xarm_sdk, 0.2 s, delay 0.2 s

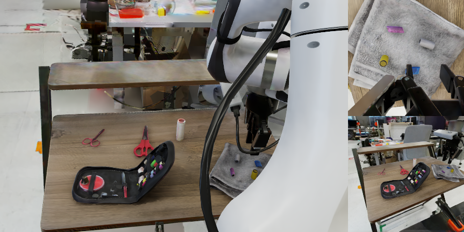R 580 -100 76, 3 1 -100, 100 -3 3, 44. Camera -254 204 704, 83 -10 -54, -9 -99 5
arm.set_servo_cartesian([580.0, -100.2, 75.6, 178.5, -0.8, 88.5])
arm.set_gripper_position(426)

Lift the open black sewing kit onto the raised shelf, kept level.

arm.set_servo_cartesian([570.2, -35.4, 118.4, 181.7, -0.1, 86.9])
arm.set_gripper_position(422)
